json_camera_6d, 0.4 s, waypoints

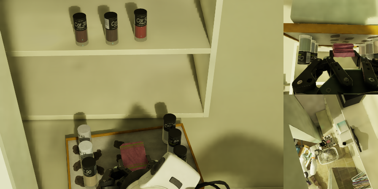R -13 132 848, -14 -21 97, -98 14 -11, 48. Camera 1504, -1 -77 -63
{"arm": {"position": [-0.013, 0.132, 0.848], "rotation": [0.112, 0.967, 0.230, -0.984, 0.140, -0.109], "gripper": 0.048}}

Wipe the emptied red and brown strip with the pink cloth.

{"arm": {"position": [-0.014, 0.142, 0.845], "rotation": [0.087, 0.965, 0.248, -0.983, 0.123, -0.133], "gripper": 0.009}}
